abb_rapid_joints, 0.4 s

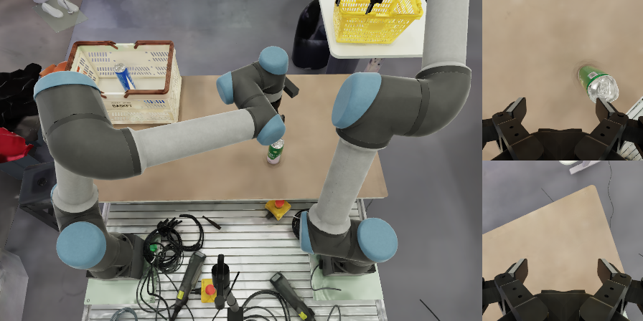R joints -190 -63 45 -72 -90 13, 678 -393 423, -1 1 -100, -40 -92 0, 85. L joints -244 -64 83 -109 -90 -9, 412 -124 188, 1 -1 -100, -81 -58 0, 85. Camera -149 -22 1045, 43 -1 -90, -2 -100 1
T_ROB_R: MoveAbsJ [-190.4,-63.0,45.4,-72.0,-89.8,13.4], vmax, fine, tool0;
T_ROB_R: g_MoveTo 84.8;
T_ROB_L: MoveAbsJ [-243.7,-64.3,82.5,-108.7,-89.9,-9.4], vmax, fine, tool0;
T_ROB_L: g_MoveTo 84.8;

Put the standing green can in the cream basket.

T_ROB_R: g_MoveTo 85.0;
T_ROB_L: MoveAbsJ [-249.8,-63.0,83.8,-110.8,-89.8,-12.3], vmax, fine, tool0;
T_ROB_L: g_MoveTo 85.0;
